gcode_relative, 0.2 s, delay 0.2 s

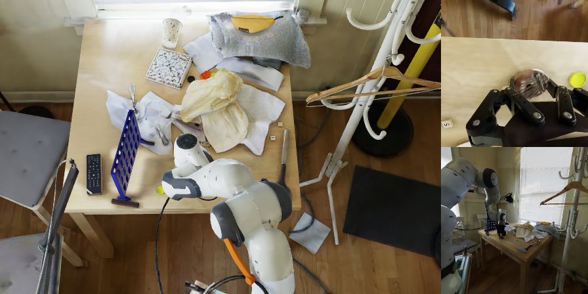R 389 462 14, -7 1 -100, -43 90 4, 65. Camera -254 72 1835, 42 17 -89, 38 -93 0

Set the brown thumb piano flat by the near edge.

G91 G1 X0.5 Y-0.1 Z0.3 A0.0 B0.0 C0.0 S24.8
